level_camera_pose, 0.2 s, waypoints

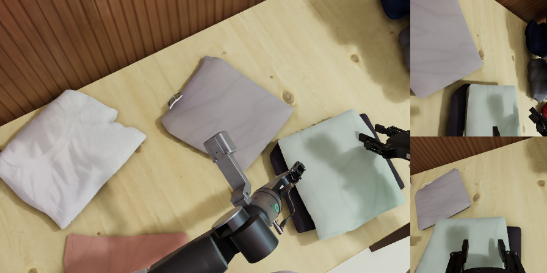R 348 987 370, -62 54 57, 78 36 50, 46. L 166 991 287, 41 71 58, 69 -65 31, 45. Camera 1092, 0 94 35, 100 0 0
R587747343438554557578536550046 L541748322541571558569435531045

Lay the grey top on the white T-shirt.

R581746346437550560577535553046 L537747324541571558569435531046
